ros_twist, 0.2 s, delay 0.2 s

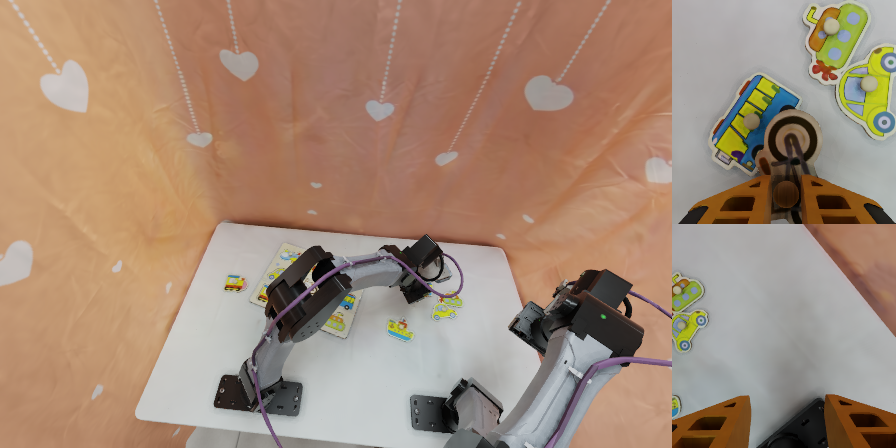R 128 -338 211, 27 -23 -93, -65 -76 0, 34. L 290 -158 63, 22 -46 -86, -92 -39 -3, 11. Camera -109 62 811, 63 3 -78, 9 -100 3

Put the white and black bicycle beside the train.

right_twist: {linear: {x: 0.000, y: 0.000, z: 0.000}, angular: {x: 0.00, y: 0.00, z: 0.00}}
right_gripper: {position: 0.034}
left_twist: {linear: {x: 0.158, y: 0.208, z: -0.006}, angular: {x: 0.02, y: 0.11, z: 0.90}}
left_gripper: {position: 0.000}
